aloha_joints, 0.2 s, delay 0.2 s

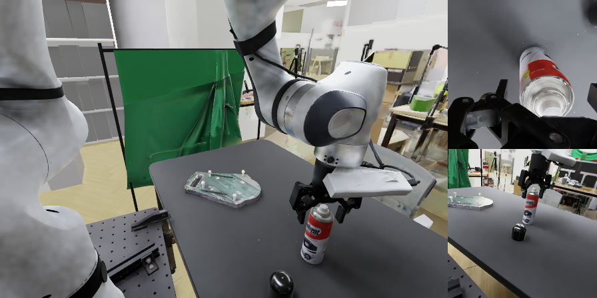R joints -19 13 16 -136 -6 147 -70, 506 -25 122, -1 0 -100, -94 34 1, 87. Camera 152 -287 491, 35 83 -43, 92 -39 0
[-0.332, 0.235, 0.273, -2.365, -0.099, 2.568, -1.218, 0.99]

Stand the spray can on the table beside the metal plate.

[-0.328, 0.251, 0.268, -2.355, -0.107, 2.577, -1.212, 1.00]
